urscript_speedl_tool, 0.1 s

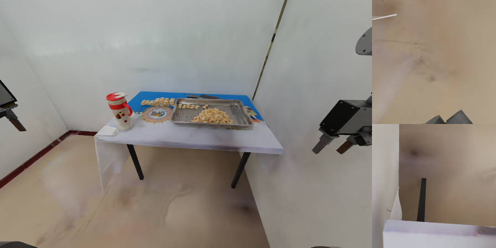R 463 304 282, -2 100 1, -100 -2 -1, 74. L -538 252 286, 1 100 -2, 0 -2 -100, 74. Base. Head 0 36. Camera 556, 0 59 81, 100 0 0

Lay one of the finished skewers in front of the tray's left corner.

speedl(in_tool([0.000, 0.000, 0.000, 0.00, 0.00, 0.00]), a=5) # right
rq_move(0) # right
speedl(in_tool([0.000, 0.000, 0.000, 0.00, 0.00, 0.00]), a=5) # left
rq_move(0) # left
set_base([0.032, 0.038, 0.05])
set_head([0.00, 0.00])
